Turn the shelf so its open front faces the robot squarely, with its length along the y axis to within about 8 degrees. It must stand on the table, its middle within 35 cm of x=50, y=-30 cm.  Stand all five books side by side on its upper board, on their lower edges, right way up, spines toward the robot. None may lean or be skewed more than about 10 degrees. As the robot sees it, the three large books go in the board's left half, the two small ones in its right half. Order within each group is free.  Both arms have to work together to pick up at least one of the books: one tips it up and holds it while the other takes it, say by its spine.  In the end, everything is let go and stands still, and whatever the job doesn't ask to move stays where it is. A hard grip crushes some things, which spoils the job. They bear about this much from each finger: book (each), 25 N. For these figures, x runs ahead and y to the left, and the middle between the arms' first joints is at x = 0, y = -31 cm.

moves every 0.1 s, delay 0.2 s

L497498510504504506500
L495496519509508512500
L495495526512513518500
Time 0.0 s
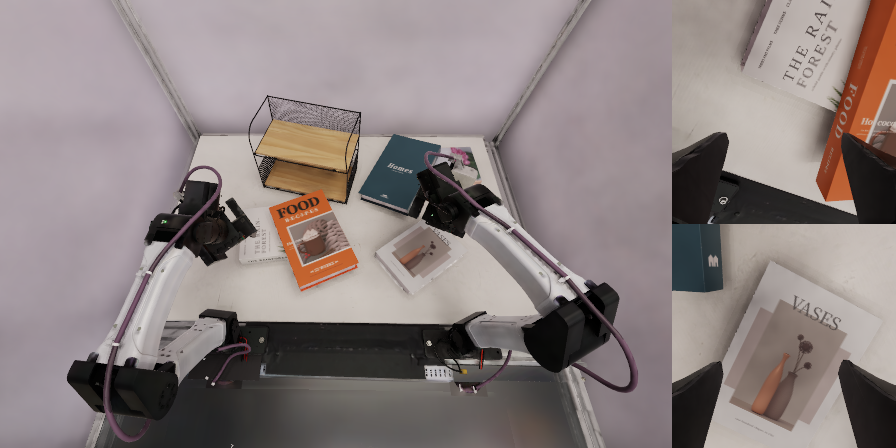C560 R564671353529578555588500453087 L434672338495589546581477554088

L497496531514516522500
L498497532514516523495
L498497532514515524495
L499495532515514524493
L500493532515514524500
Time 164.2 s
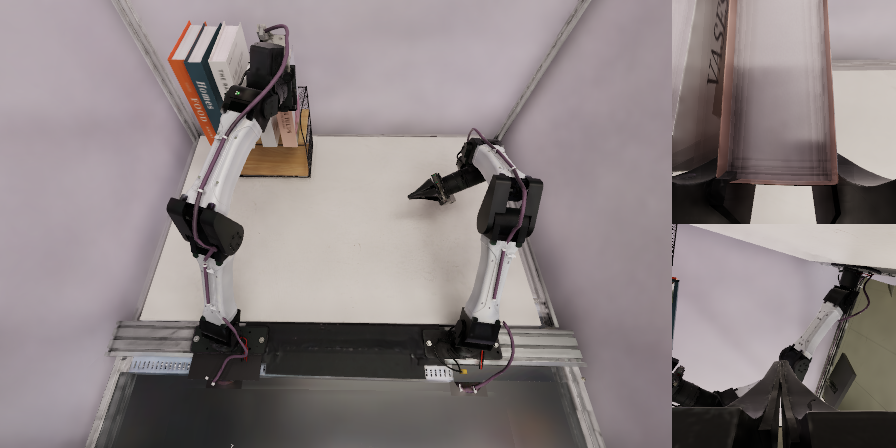C560 R551678375414550489527525407000 L464628423501544590600502498038

L501504501
L500504500
L500504499
L500504499
L500503499
L500504499
L500503499
L500503499
L500503499
L500503499
R500499500500500500514 L500503499499500500521
R500499500500500500514 L500503499499500500521
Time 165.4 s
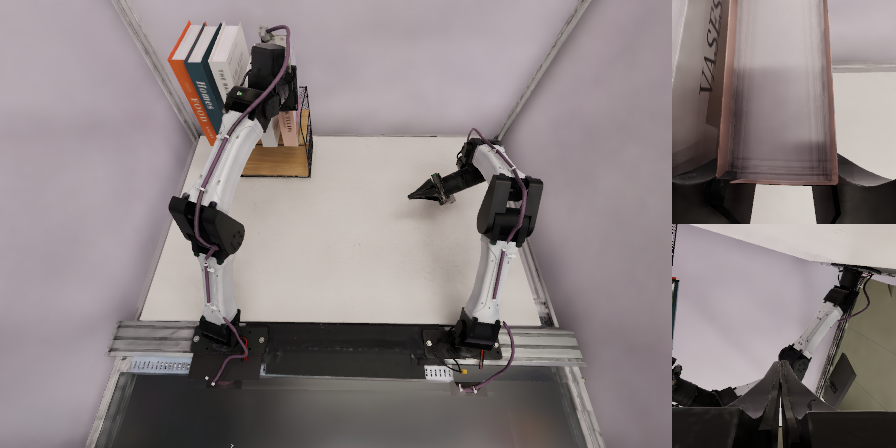C560 R551678375414550489527525407000 L465629424501544590600502497038

R500500500500500500513 L500503499499500500516
hold
L500497499
L499496499
L499496499
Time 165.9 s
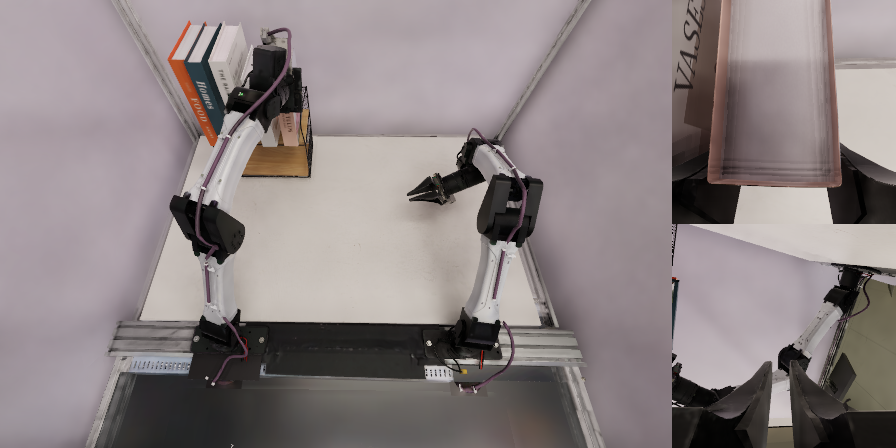C560 R551678375414550489527525407013 L465631424501545589600503497057

R500500500500500500514 L500493489503499499500
R500500500500500500514 L500489480505498498500
R500500500500500500524 L500488468504498498500
R500500500500500500515 L502472462508498497500
R500500500500500500525 L502462457510498496500
R500500500500500500515 L500465453509497496500
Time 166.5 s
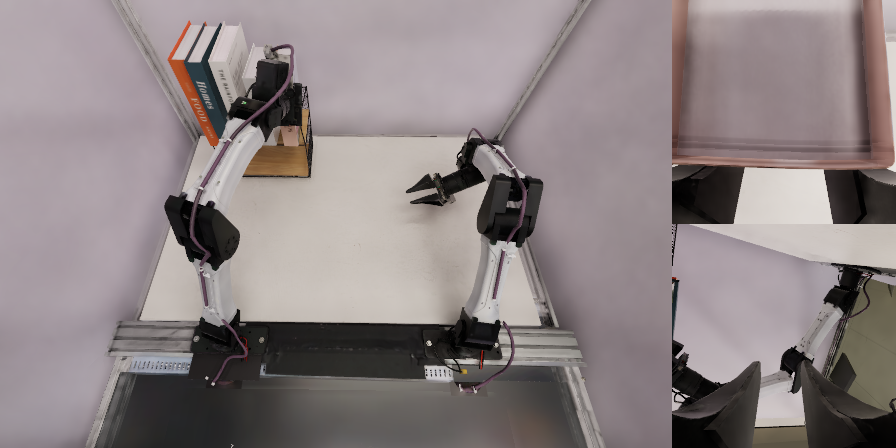C560 R551678375414550489527525407035 L464639419500552586600505497057

R500500500500500500511 L498471466508497497500
R500500500500500500515 L497474469506496497506
R500500500500500500514 L497477471505497498506
R500500500500500500510 L498480468504497498505
L497480472504497498500
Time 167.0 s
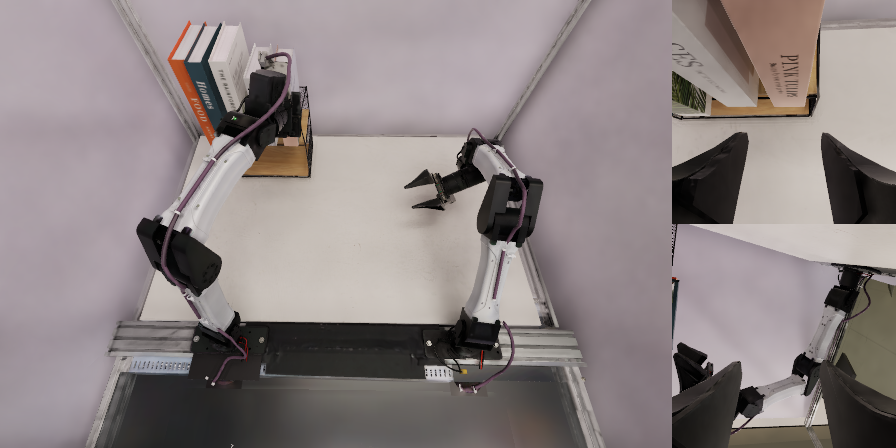C560 R551678375414550489527525407063 L464634405501549587600505496060

L497477475504498498507
L497478479504498498507
L498483479503498498506
L498485480503498499500
L499484481503499498500
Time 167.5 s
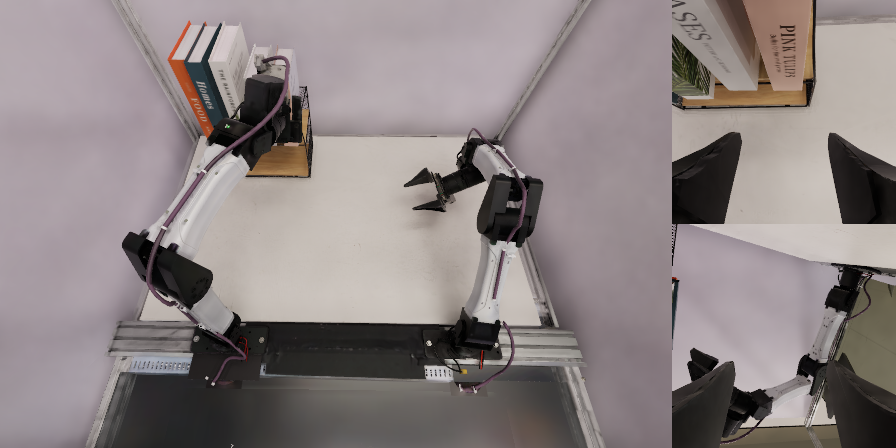C560 R551678375414550489527525407069 L464630398502548588600504496069

L498483482504498498500
L497484483503498498500
L497485483503498498500
L498485485503499499500
L497487488503498499500
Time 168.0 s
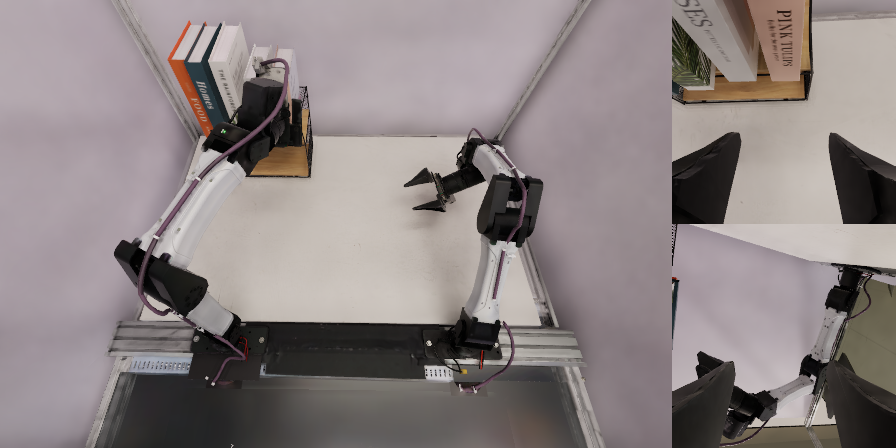C560 R551678375414550489527525407069 L465628393502547588600504495069

L497488490503498499500
L497489492503498499500
L497489492503498499500
L497489492503498499500
L497489493503498498500
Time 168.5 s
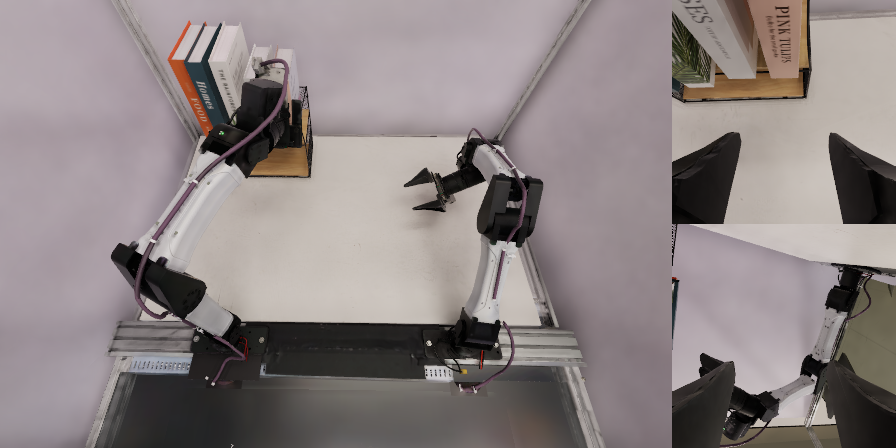C560 R551678375414550489527525407069 L465628392503547588600504495069

L497492496
L498497499
L500502501
L501504502
L501503502
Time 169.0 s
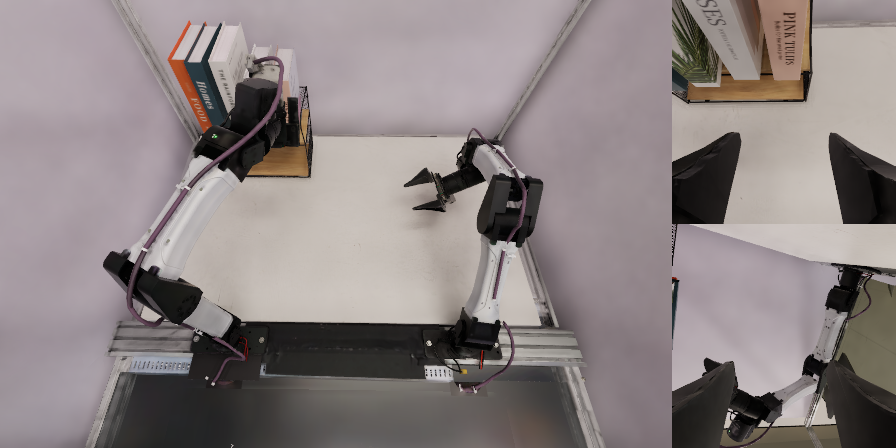C560 R551678375414550489527525407069 L464624389502544590600502497069

L501503502
L501502502
L502502502
L502502502
L502502502
L501502502
L501502502
L501502501
L502502501
L502501501
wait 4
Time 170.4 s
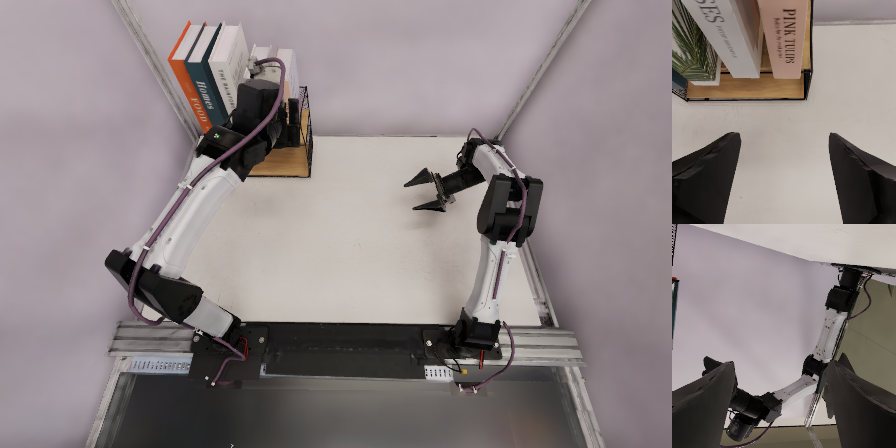C560 R551678375414550489527525407069 L464625390501545589600502497069

hold
hold
hold
hold
hold
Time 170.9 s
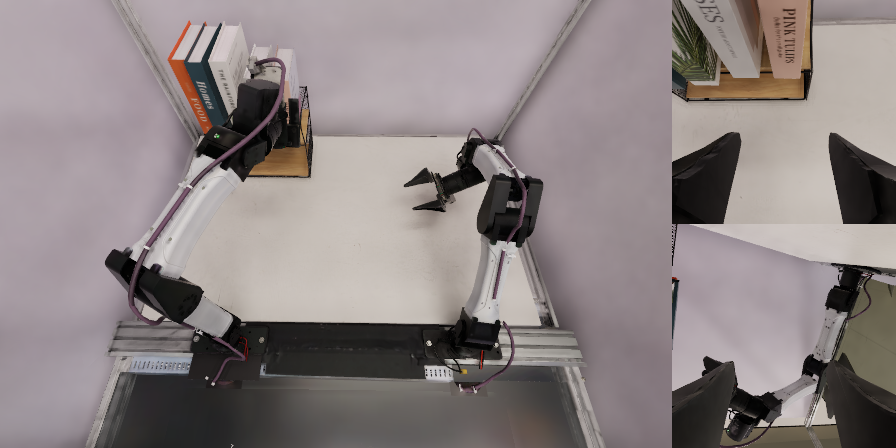C560 R551678375414550489527525407069 L464625390501545589600502497069

done
